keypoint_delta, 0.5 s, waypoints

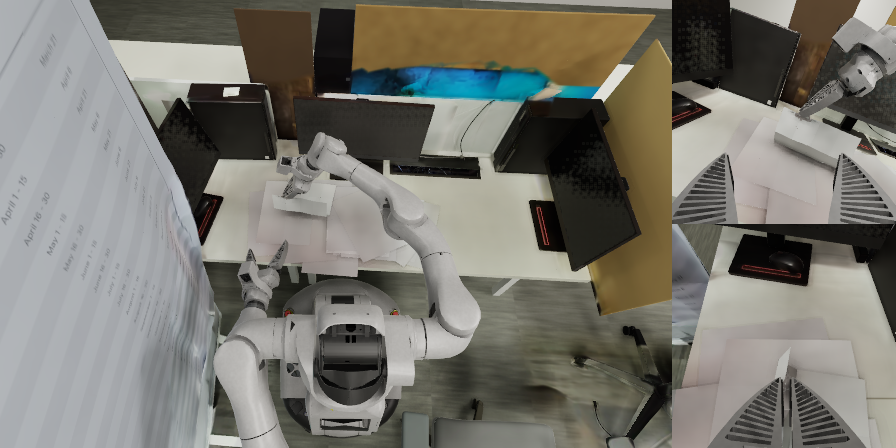R -175 1153 763, -46 88 7, 7 -5 100, 8. L -217 1129 535, 2 35 94, 94 -32 10, 119. Camera 1308, 1 87 49, 100 -1 0

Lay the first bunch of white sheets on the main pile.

R431564395502492569501481551 L500500500504499500496501500
